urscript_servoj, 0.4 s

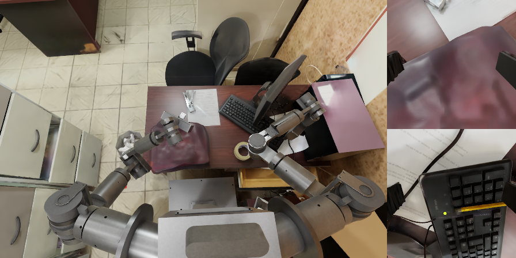R joints 155 -108 -16 -102 108 -95 -104, 410 -543 110, 0 0 -100, -67 74 0, 96. L joints 41 91 -39 -87 -22 107 -37, 494 103 158, 32 -20 -93, -53 -85 0, 96. Camera 77 53 1259, 32 -1 -95, -5 -100 -1
servoj([2.7119, -1.8895, -0.2831, -1.7817, 1.8893, -1.6661, -1.8074]) # right
rq_move(0) # right
servoj([0.7196, 1.5917, -0.6890, -1.5182, -0.3830, 1.8710, -0.6491]) # left
rq_move(0) # left

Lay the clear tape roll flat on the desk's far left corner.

servoj([0.7178, 1.6453, -0.6110, -1.4299, -0.3822, 1.7541, -0.6610]) # left
